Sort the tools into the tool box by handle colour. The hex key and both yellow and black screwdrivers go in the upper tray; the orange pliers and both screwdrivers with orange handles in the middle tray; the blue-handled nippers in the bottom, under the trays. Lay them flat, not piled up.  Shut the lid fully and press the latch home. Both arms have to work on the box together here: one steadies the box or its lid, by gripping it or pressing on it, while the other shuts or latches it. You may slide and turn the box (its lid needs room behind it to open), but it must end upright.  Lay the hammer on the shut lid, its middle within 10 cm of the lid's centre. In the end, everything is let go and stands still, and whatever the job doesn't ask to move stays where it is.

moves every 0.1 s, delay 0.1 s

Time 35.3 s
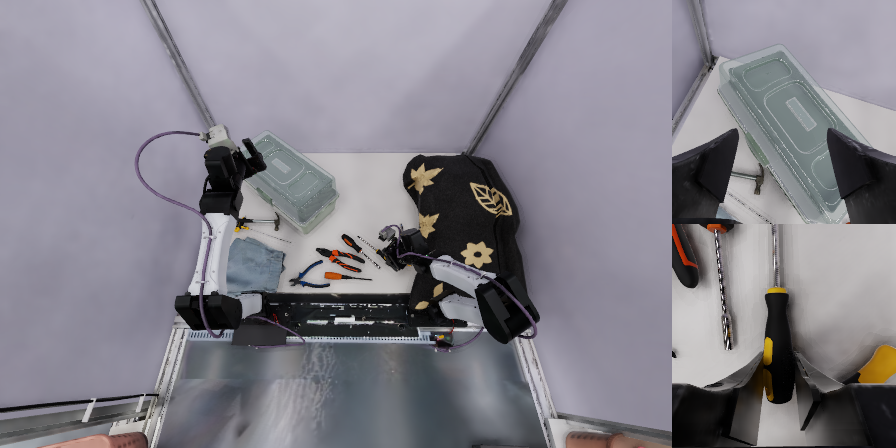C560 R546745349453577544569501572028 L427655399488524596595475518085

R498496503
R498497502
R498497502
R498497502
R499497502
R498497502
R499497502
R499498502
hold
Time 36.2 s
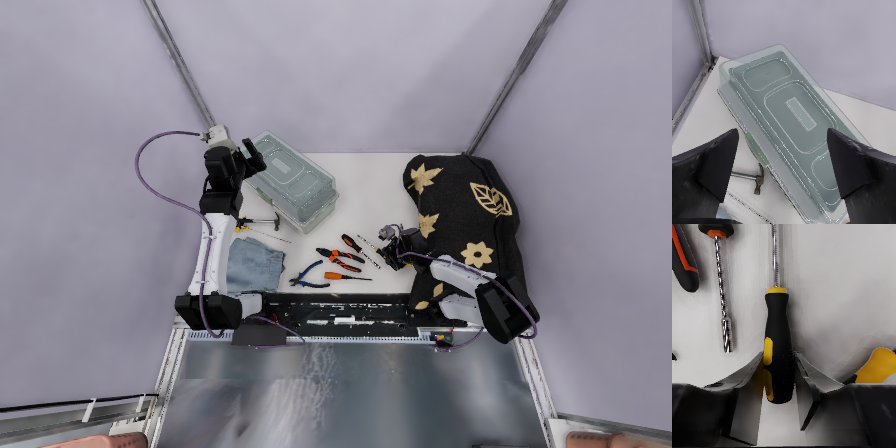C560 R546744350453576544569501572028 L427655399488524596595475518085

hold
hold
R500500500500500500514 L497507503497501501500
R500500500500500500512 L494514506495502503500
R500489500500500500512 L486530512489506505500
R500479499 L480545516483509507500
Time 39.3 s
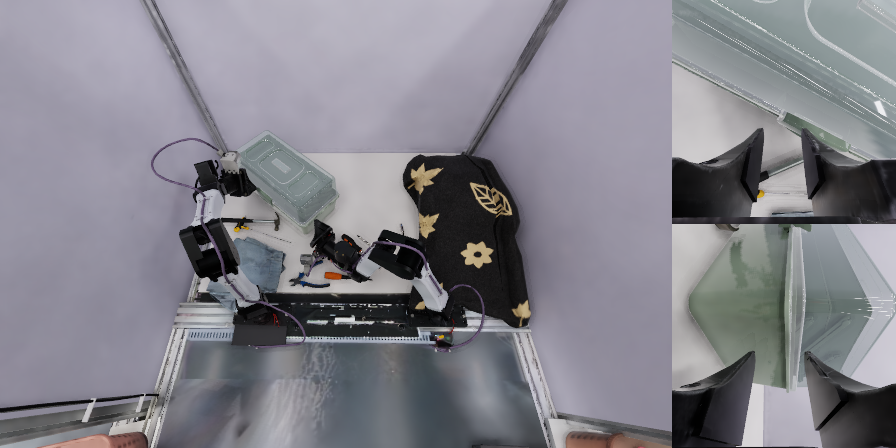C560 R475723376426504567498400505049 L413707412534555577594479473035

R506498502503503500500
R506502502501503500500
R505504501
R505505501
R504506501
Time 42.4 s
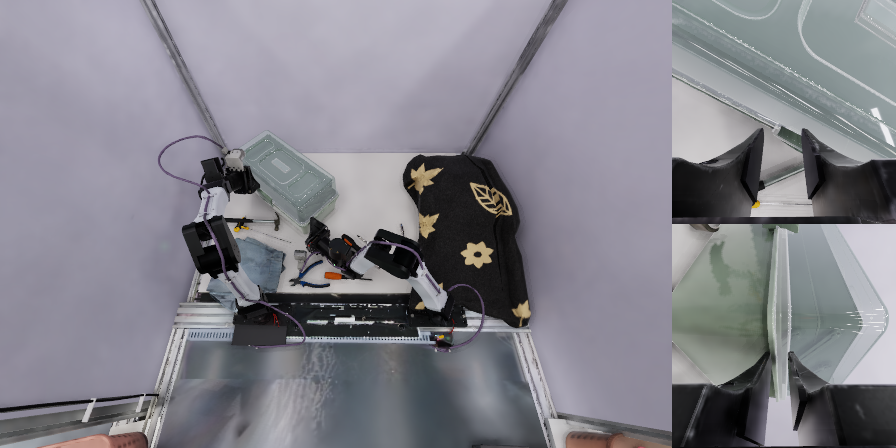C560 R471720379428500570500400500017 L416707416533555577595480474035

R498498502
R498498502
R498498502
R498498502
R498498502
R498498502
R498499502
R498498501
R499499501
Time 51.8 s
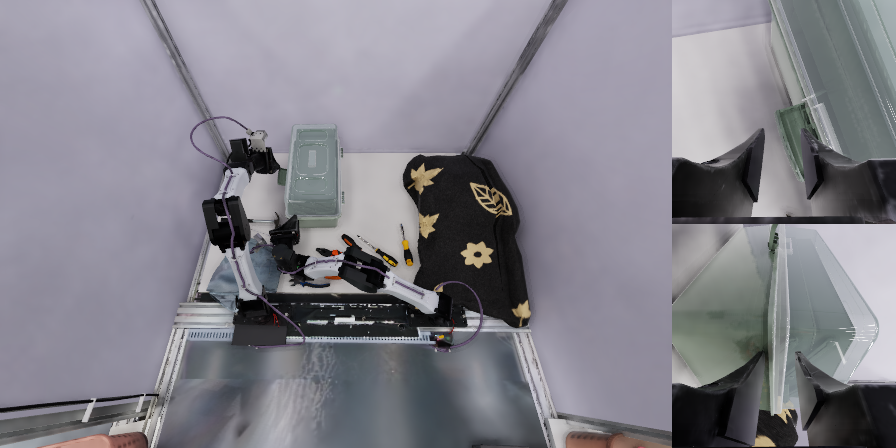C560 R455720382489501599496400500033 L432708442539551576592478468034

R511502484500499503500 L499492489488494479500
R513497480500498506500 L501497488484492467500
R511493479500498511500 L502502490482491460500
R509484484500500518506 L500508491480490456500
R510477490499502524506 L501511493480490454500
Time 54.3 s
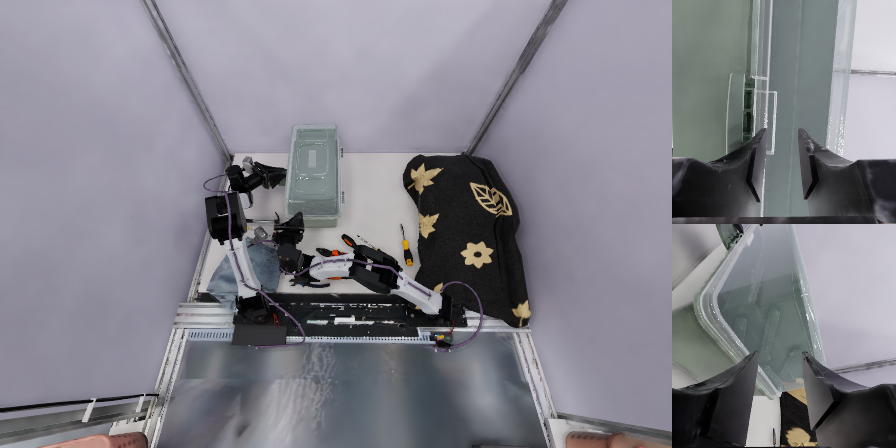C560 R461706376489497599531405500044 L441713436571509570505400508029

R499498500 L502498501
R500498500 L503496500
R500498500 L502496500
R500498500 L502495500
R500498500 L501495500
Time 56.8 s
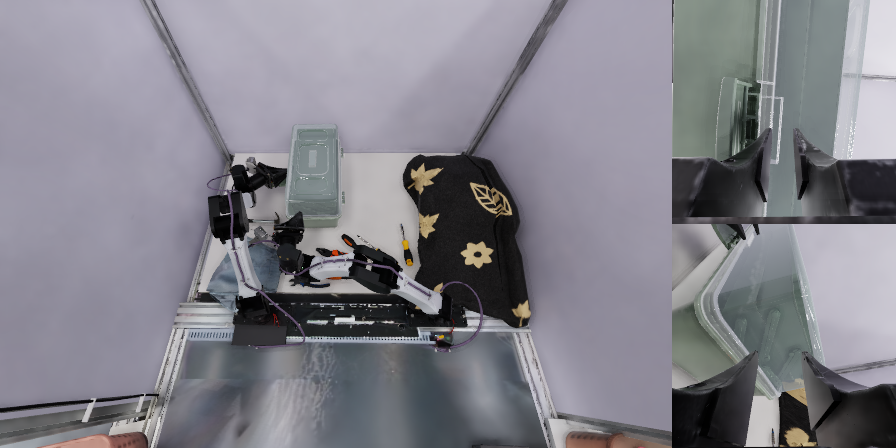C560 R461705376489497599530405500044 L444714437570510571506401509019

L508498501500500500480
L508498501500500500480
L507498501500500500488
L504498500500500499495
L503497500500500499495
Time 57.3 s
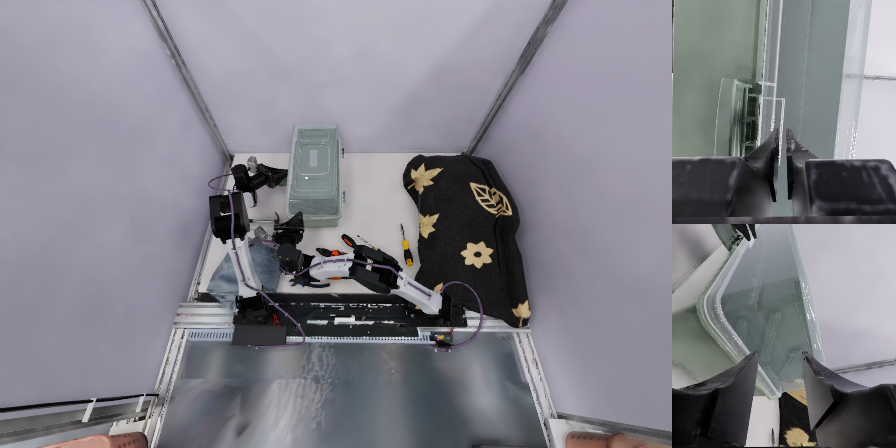C560 R461705376489497599530405500044 L445714438570511571507401509005

L503497500500500499495
L503498500
L503498500
L501498499
L500498499
L499498499
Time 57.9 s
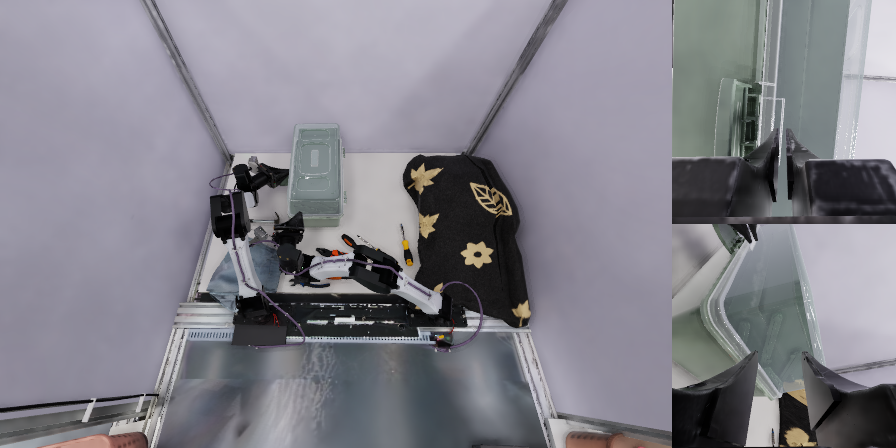C560 R461705376489497599530405500044 L446714438570511571507401509005

L499498499
L499498499
L499498499
L499498499
L499498499
L499498499
L499498499
L500491499501501501495
L500483500501500503495
L501475501501500504495
L502468501500500506495
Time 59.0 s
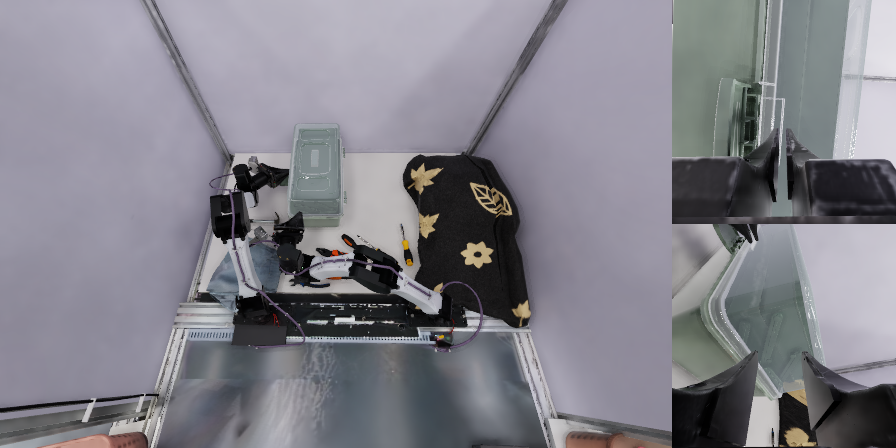C560 R461706376489497599530405500044 L447714438570511571506401509005

L502462502501500508495
L502459503502501510495
L502458503502501512495
L502459503502500514495
L505465502503499519495
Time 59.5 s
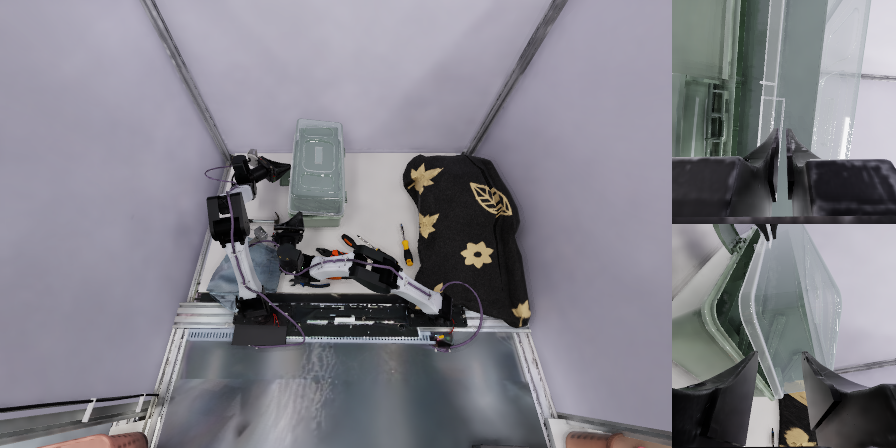C560 R461706376489497599530405500044 L448705438570517570513401511005

L507471502503499524495
L504479502503499521495
L501488502503499516495
L497497501502499511495
L495501501502499509495
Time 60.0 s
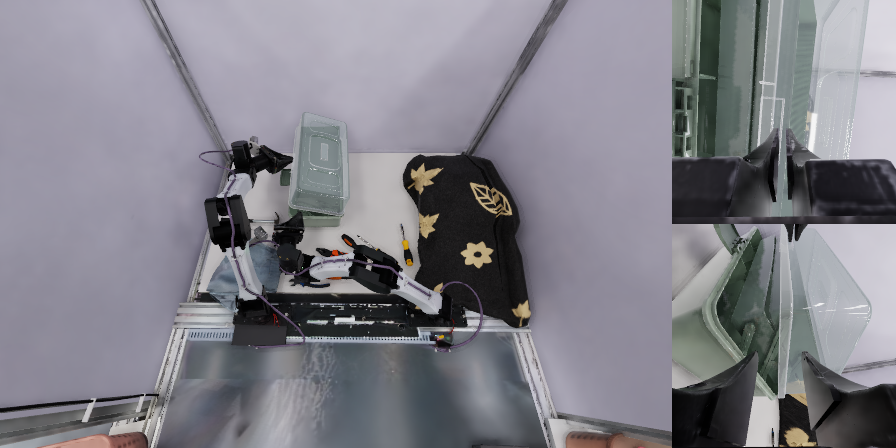C560 R461706376489497599530405500044 L452697438567527570529405510005

L495501501502499508495
L495501501502499507495
L495501501502499506495
L495502501501500505495
L495501501501500504495
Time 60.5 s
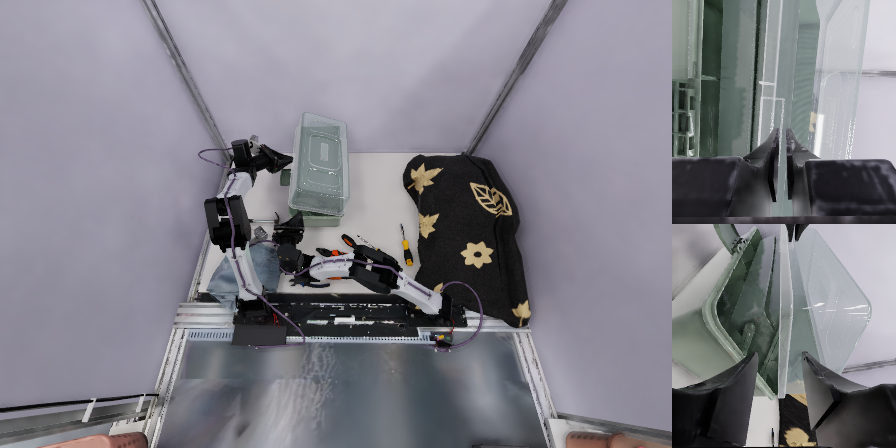C560 R461706376489497599530405500044 L452696438565530570533406509005

L496501501
L496502501
L496501501
L496501501
L497501500
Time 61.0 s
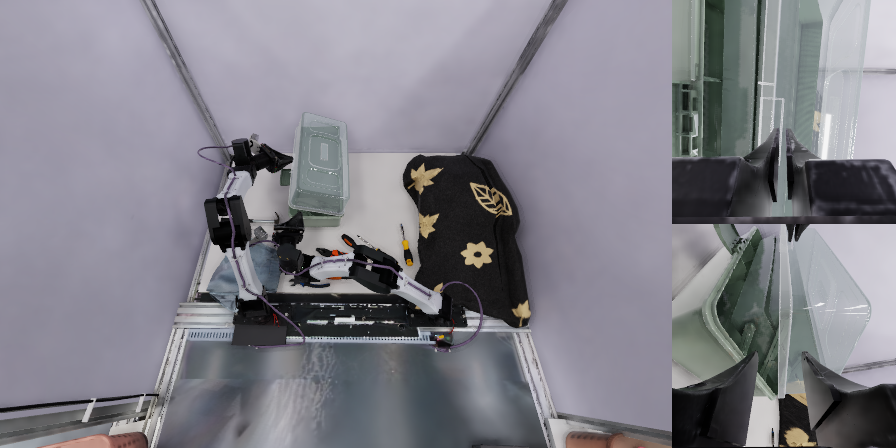C560 R461705376489497599530405500044 L452697438565531570536407508005

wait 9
R501499505
R502499510
R503499513
R503498517
R503498519500500501500
R502497519
R501497518
R500498517500499503500
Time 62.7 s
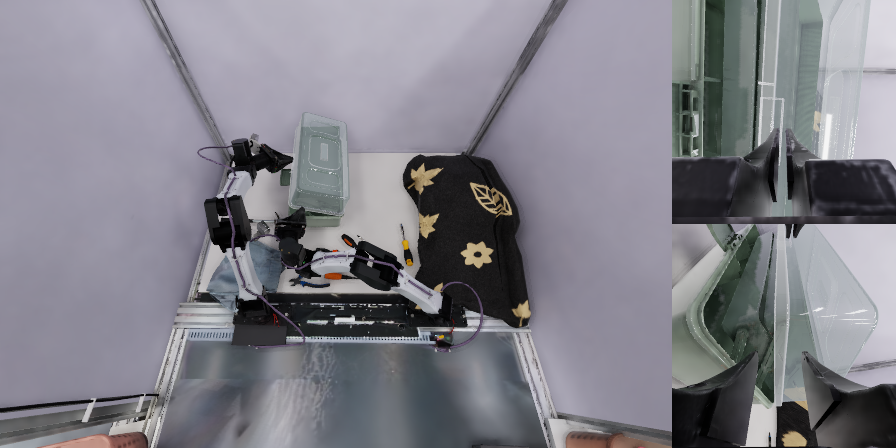C560 R463705382491497600529404500044 L452697438565531570536407508005

R499500512
R498500508
R497501504500498502460
R497501504500498501460
R498501505500499501467
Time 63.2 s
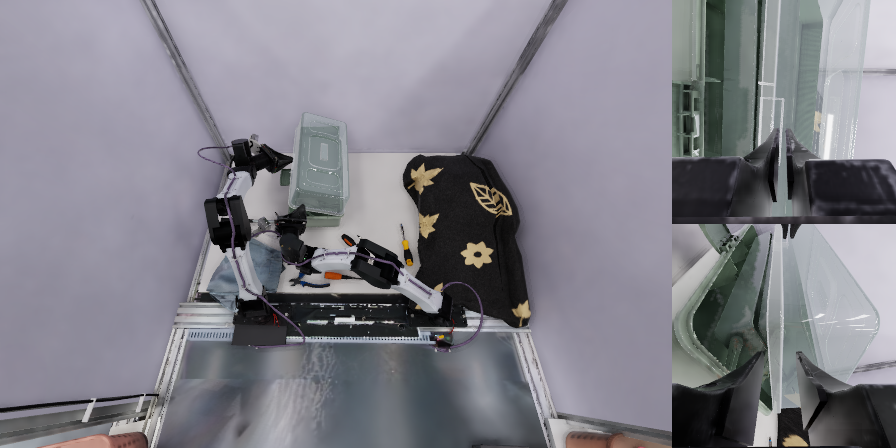C560 R463704384491497600531405500022 L452697438564531570536407508005

R499500505500499500488
R500499505500500500488
R500499505500500499488
R500499505
R500499505
R500499505
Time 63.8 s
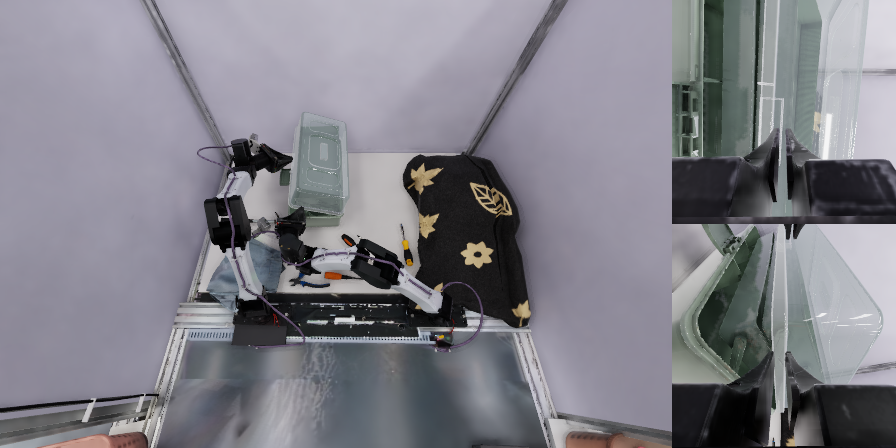C560 R462705384490498599532405501012 L451696438564530570536407507005

R500499505
R500499504
R500499504
R500499504
R500499504
R500499504 L501501499499500499514
R500499504 L501501499499500499505
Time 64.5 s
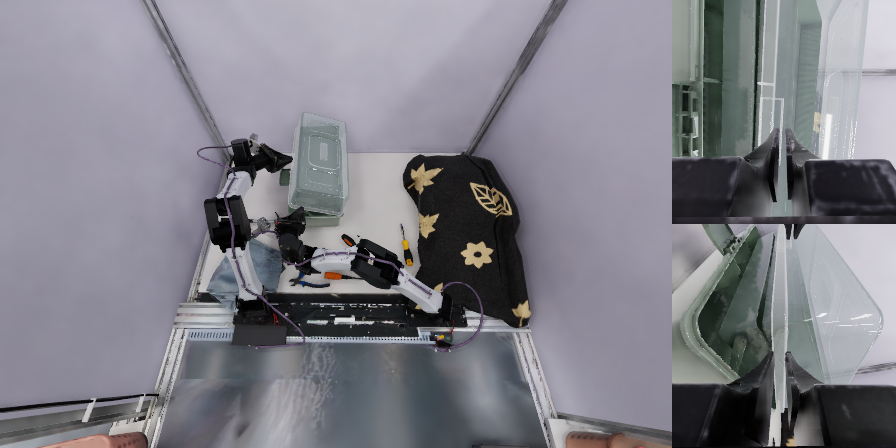C560 R462705384490498599532405501012 L451696438564530570536407507005

R500499504
R501499503 L503502499
L505502499
L505502499
L503501500
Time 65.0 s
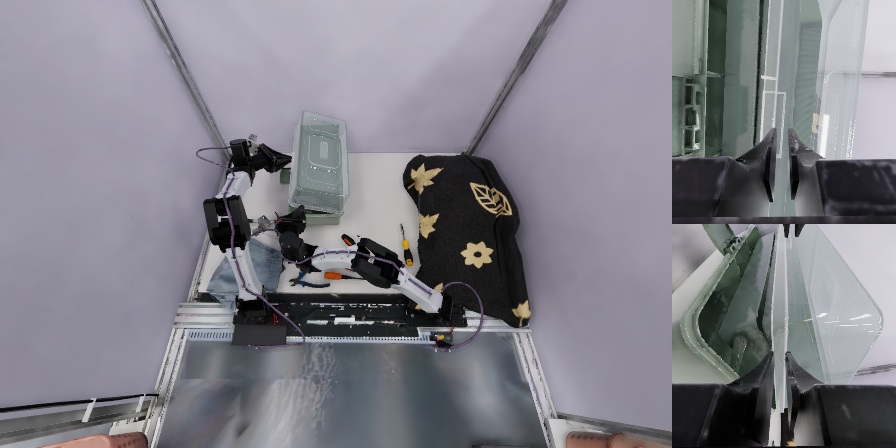C560 R463705385490498599532405501012 L450697438564530571535407509010

L493500495
L484500491
L474500486502500502500
L466499483503499504500
R504490495501501507490 L469497485508496513500
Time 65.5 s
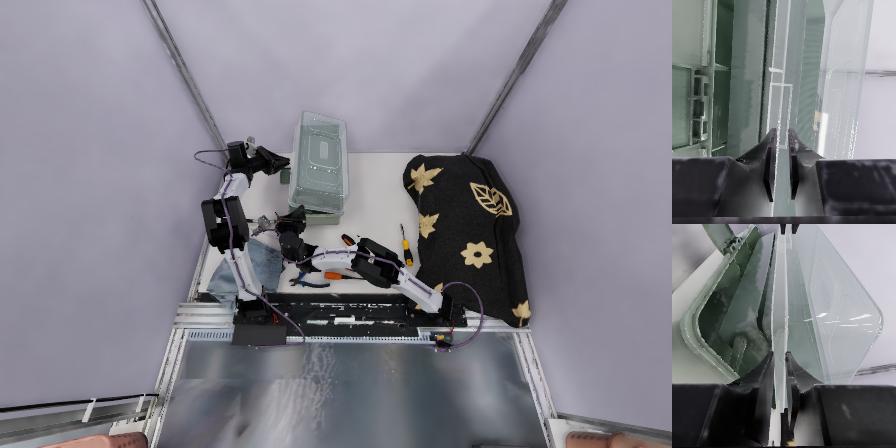C560 R463705385490498599532405501012 L447697436564531570534407510010

R508480492500501514490 L479495487512494522500
R516467492500502523490 L485490482514493532500
R524455491499503532490 L485486478515492538500
R533444491498504541490 L476483463512496542537
R539437492498505547490 L467483450509500544537
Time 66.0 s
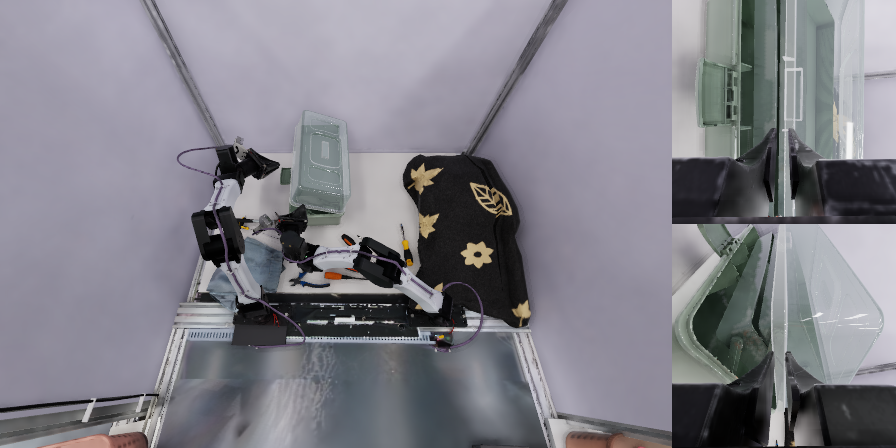C560 R464702385490498599539408502012 L439692427551536578556417502014

R544440492498506548490 L456488440504502544531
R547447492497506547490 L447496433500503543505
R550455491496506546490 L439510431495502541500
R552461490496505545490 L437520431491501539500
R554467490496505545490 L448532432486504536500
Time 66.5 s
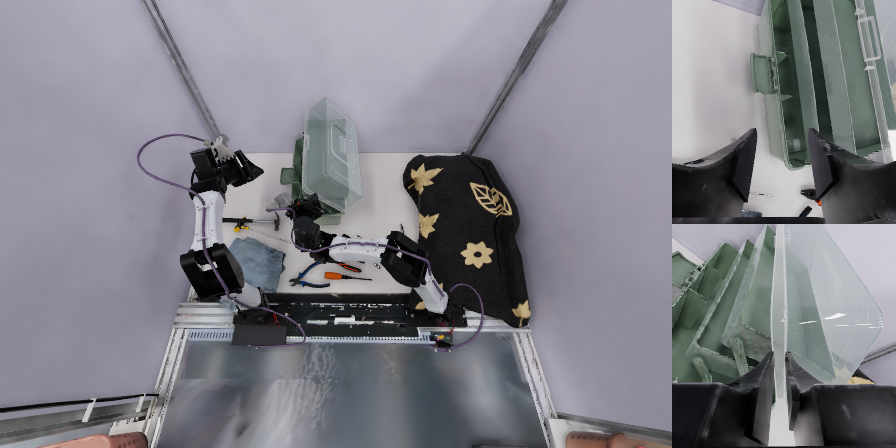C560 R478685386494497600576435503012 L424680404532545583588452493049

R555471490496504544490 L460537433484506535500
R555476490496504544490 L476538439484510531500
R556480490496504545490 L487536444485512529500
R557486490496504545490 L492530454487512524500
R556491491496503546490 L493527463488510521500
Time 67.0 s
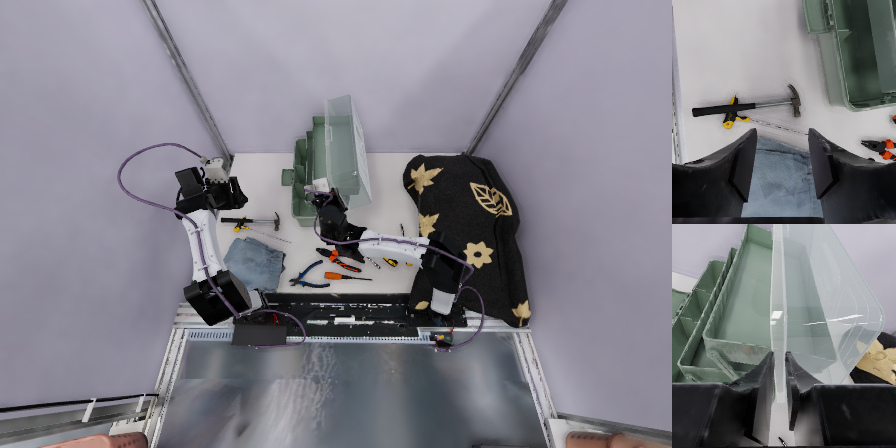C560 R496677385497501600596471503012 L414686381518563576598486489049

R555498491495503546490 L492521477491506514500
R554503492495503546490 L492518488492503509500
R551510492495502546490 L492514495494501505500
R549515492495502546490 L493512499495501503500
R546522492495501545490 L494511499495500503500
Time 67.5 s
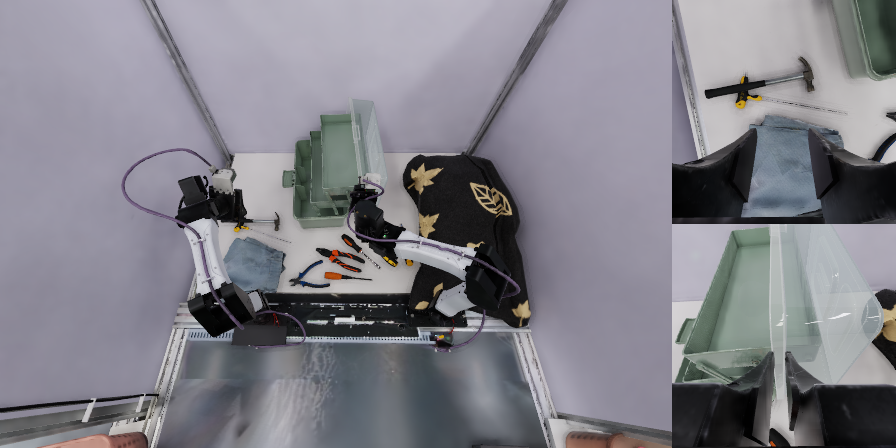C560 R517676385497506600599514502012 L413690373514568571598498482049

R543526492495501545490 L494511500495500502500
R539532493496500545490 L495510500495500501500
R535536493497500545490 L496509501496500500500
R530541494499501545490 L498506501
R527545494501502545490
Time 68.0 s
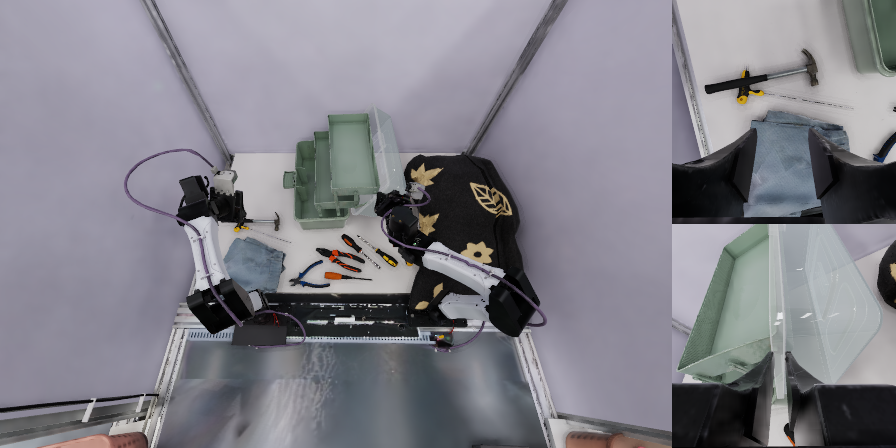C560 R536683384496507600584554500012 L412693373513572568598499481049

R522549494501503545490 L499497501
R520552494500503545490 L499497501
R516555494497504544490 L500497501
R514558495494506544490 L500497501
R511560494491507544490 L500497501
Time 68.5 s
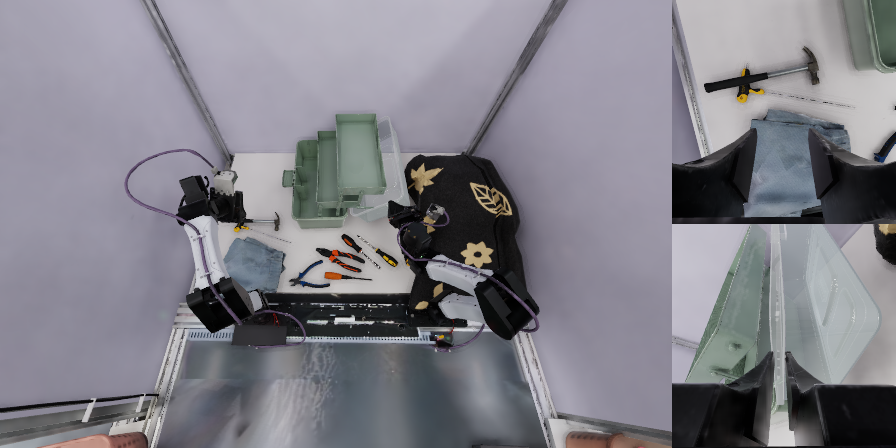C560 R547697384500502600554584498012 L412693373513572568598499482049

R511562493489508544490 L500497501
R509563492489509544490 L500497501
R508563491489509543490 L500497501
R507547490492507533490 L500497501
R508531489494506523490 L500497501
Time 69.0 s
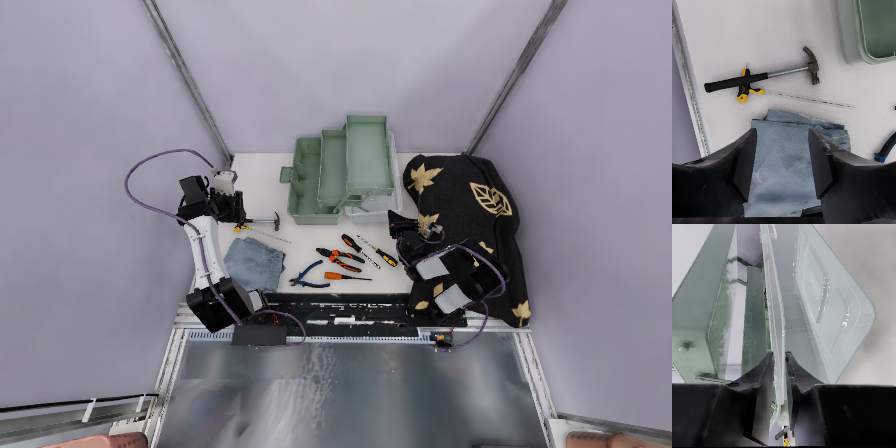C560 R549716385504512599513598488012 L412693373513572568598499482049

R509516488496504514490 L501497501
R508511488497504510490 L501498501
R508511488497504509490
R508511488497504509490
R509510490498504508490
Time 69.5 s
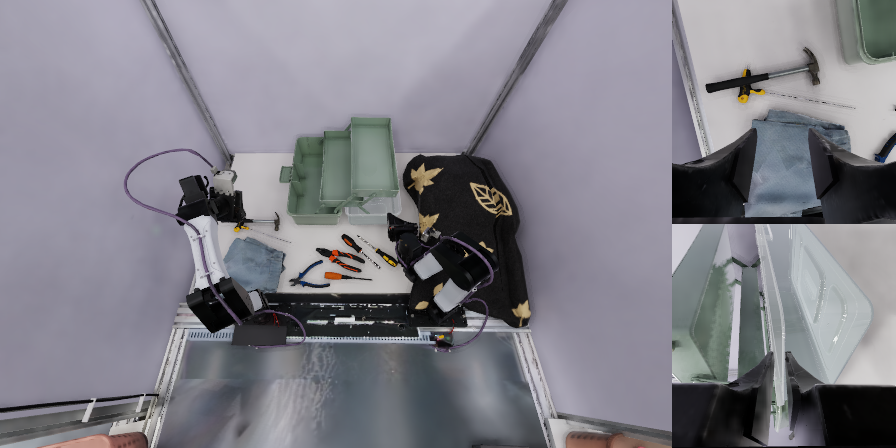C560 R549719384504515599505599485012 L412693373513572568598500482049

R508507493498504507490
R506504497499504505490
R505501500500503503490
R504500501500503502490
R504499502500503501490
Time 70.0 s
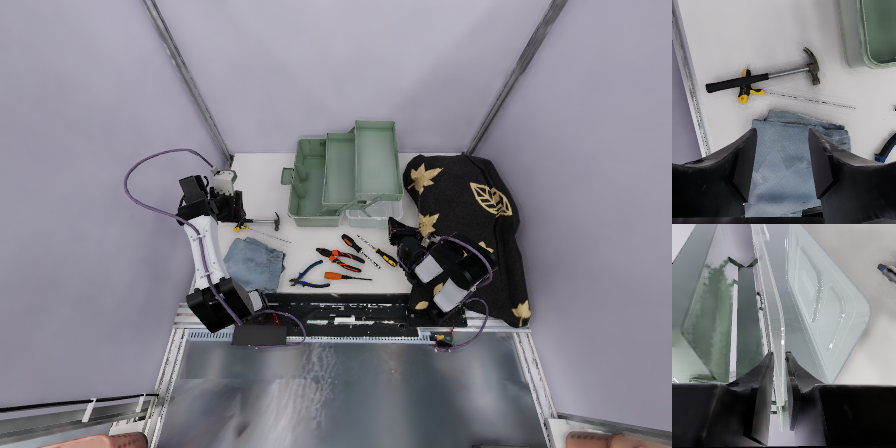C560 R550722382504518598499598483012 L412693373513572568598500482049

R503498501
R503498502
R502497502
R501497502
R501497502
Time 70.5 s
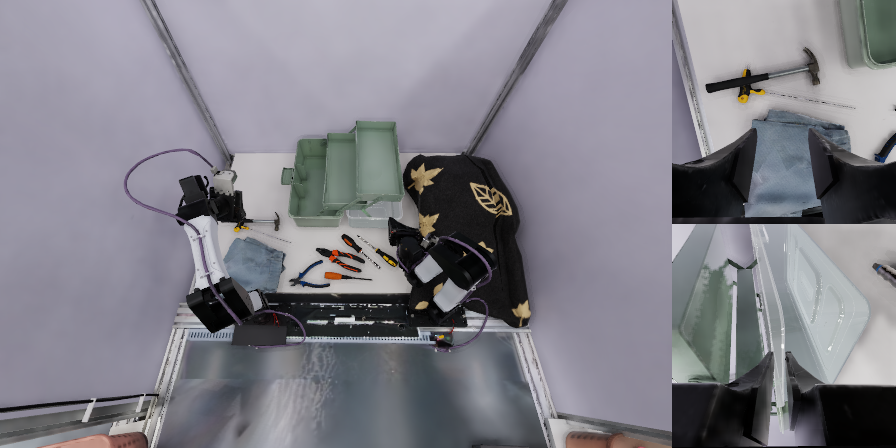C560 R550722382505518598498598482012 L412693373513572568598500482049

R501497502501501500518 L502507504494490495500
R501497502501501500518 L503515507488481489500
R501497491501500500517 L504523510482472486500
R495500479500497499500 L502530511478466485500
R492503471498494495500 L501532509477461486500
R491503468497492492500 L500531507477458488500
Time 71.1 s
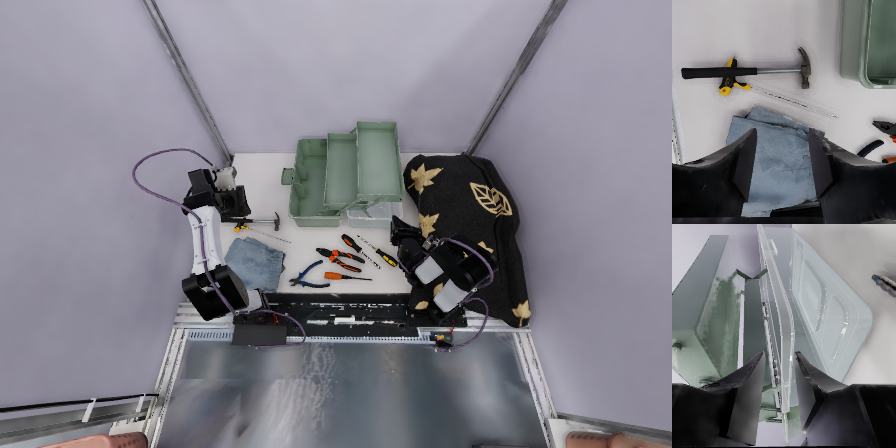C560 R553720380511515598496599485030 L414698377511580560599485502049

R487510475493487480500 L499529507479455492494
R485520481488482468500 L499530507479454494494
R480530484485477457500 L499531507480453497495
R476537485482473451500 L498531507481452500500
R471540486481470449500 L498532507483452504500
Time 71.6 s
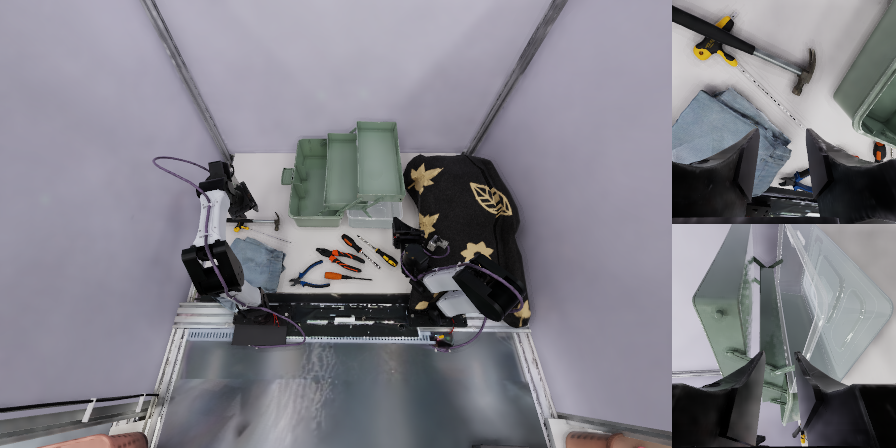C560 R552712374507510599511599489030 L417709382498591541584479550044

R470539487481468449500 L497532507485451507500
R471538487481467449519 L496532507487451510500
R474539485481466450519 L494532507489451513500
R476539482481464451517 L493531506492454516500
R479539479481463452500 L492529504494457519500
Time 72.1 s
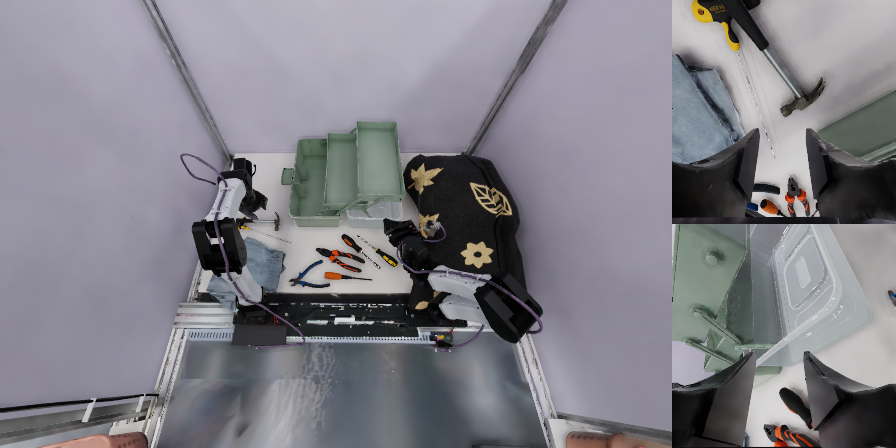C560 R545714374492521597558581487048 L421720388480596521549492587044

R482538476481462454500 L490525501496462520500
R484537473481461456500 L488521500497466520500
R488535469481459458500 L486517497498472520500
R491534466481458459500 L486514496498476519500
R494532462482457461500 L486508492497484516500
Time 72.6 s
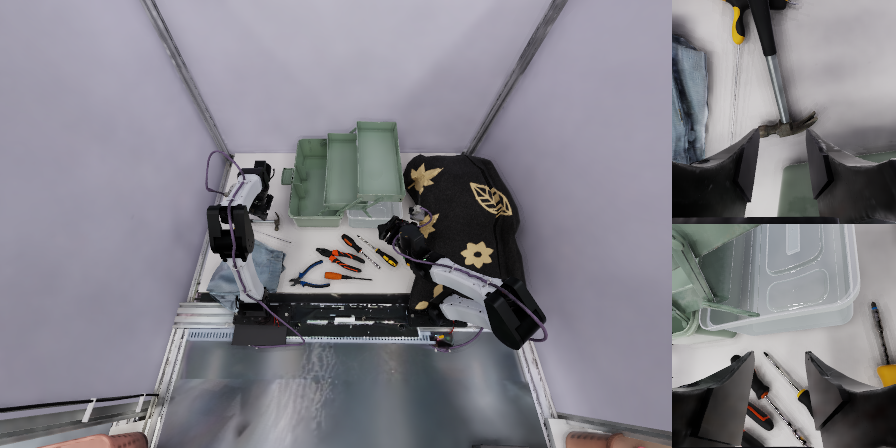C560 R542719371479540589589545501051 L422730393462592508513497599044

R496531460482456464500 L486503491496490513500
R499531456482455466500 L486500490496494510500
R501529455481454469500 L487499490495497509500
R502528454481455473500 L488501489495498509500
R502526453481456477500 L488501489494498509500
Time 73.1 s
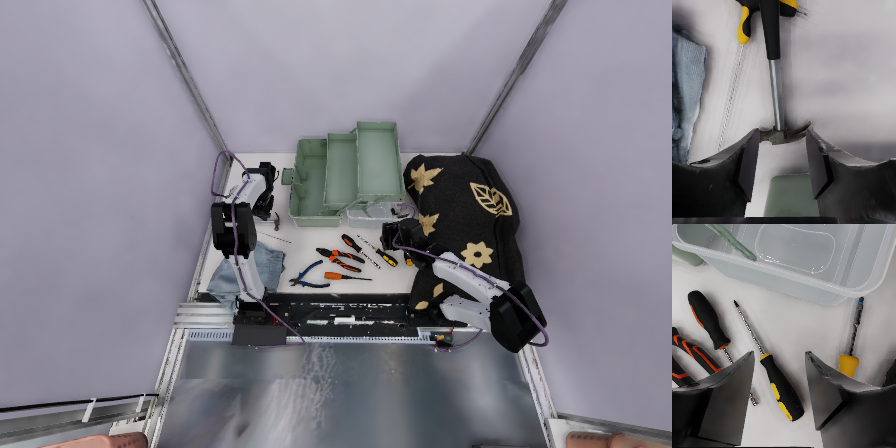C560 R544724364469562572594510532051 L422731393456590505503496600044

R502525455481459481500 L489501490495499508500
R501524456482461484500 L492501492496500506500
R499520461483466489500 L495500496498500504500
R498519464484469492500 L498500498
R496516469485476495500
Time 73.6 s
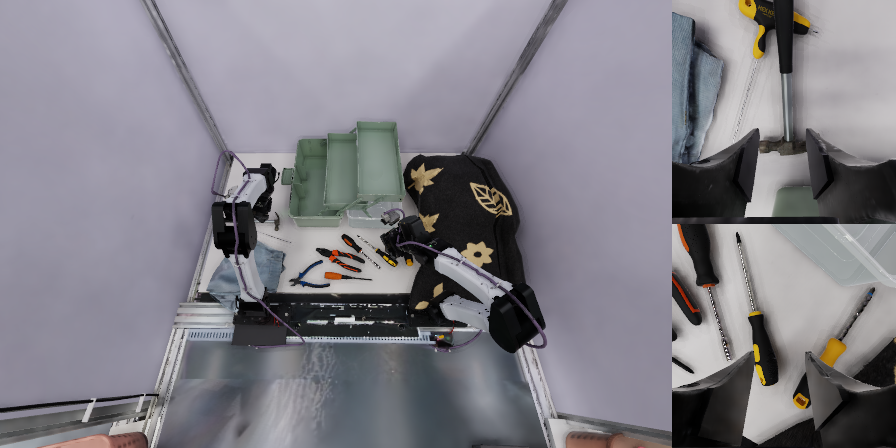C560 R547728356464576554579494561051 L419731391450587500501500600044

R494512473487482498500
R492509477488486500500
R491508479489488502500
R490507480490489502500
R490507481490490503500
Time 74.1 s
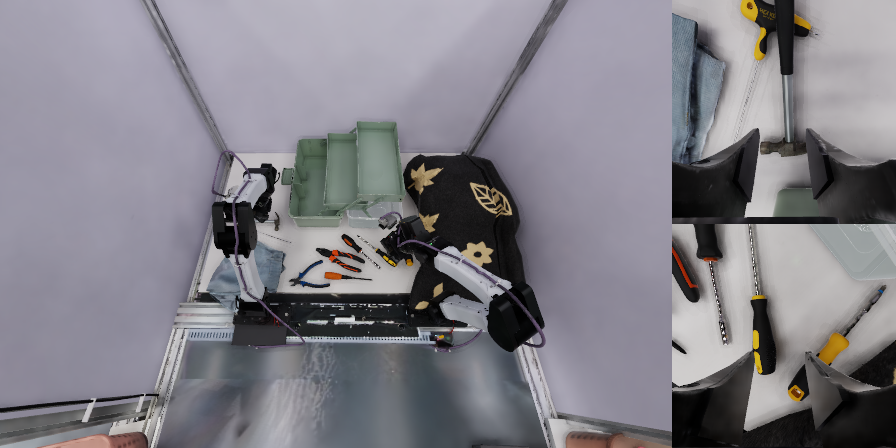C560 R548730354463580548573493568051 L419731391449586500501501600044

R491507482490491503500
R492505485492493503500
R493503488494494503500
R494501493496496503500
R496499496498498502500
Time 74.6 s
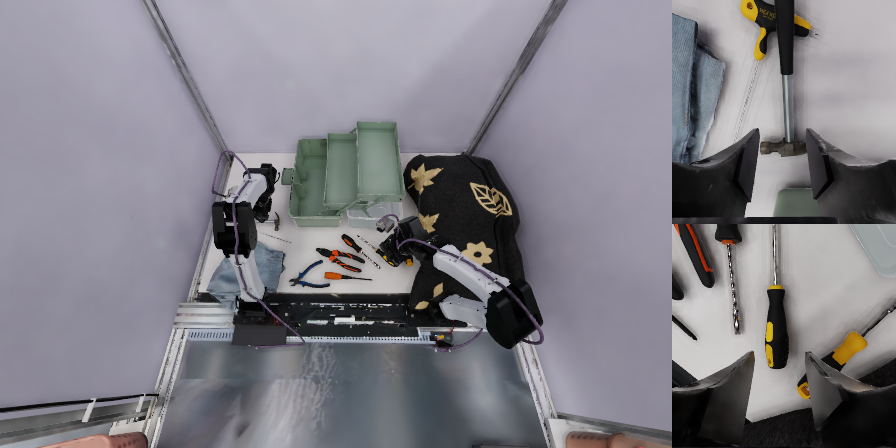C560 R547732350460583539568499574051 L419731391449586500501501600044

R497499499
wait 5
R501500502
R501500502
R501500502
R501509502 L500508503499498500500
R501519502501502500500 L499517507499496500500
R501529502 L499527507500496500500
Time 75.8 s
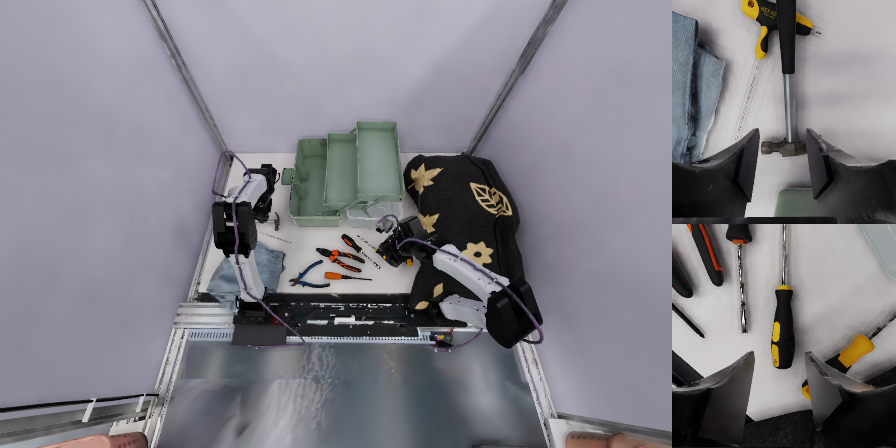C560 R546732349457583537566501575051 L419732390450586499501502600044

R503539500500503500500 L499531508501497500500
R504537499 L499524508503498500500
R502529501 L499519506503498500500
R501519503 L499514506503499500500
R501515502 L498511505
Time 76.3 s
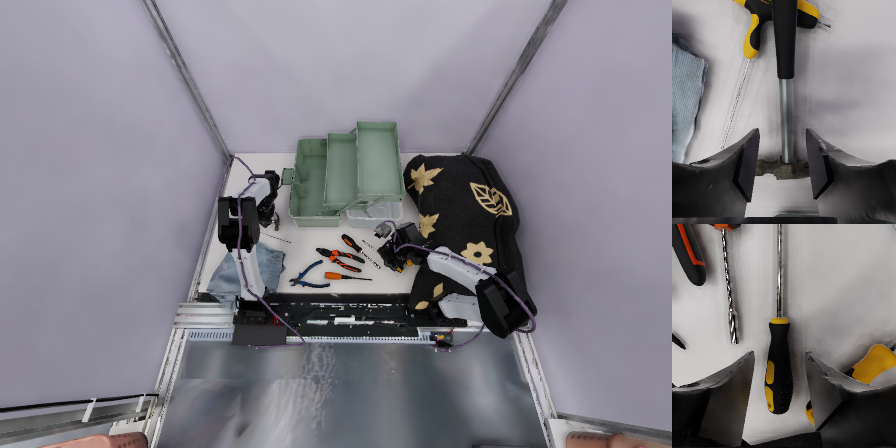C560 R546742349458583537567501574051 L419742392450586497499503600044

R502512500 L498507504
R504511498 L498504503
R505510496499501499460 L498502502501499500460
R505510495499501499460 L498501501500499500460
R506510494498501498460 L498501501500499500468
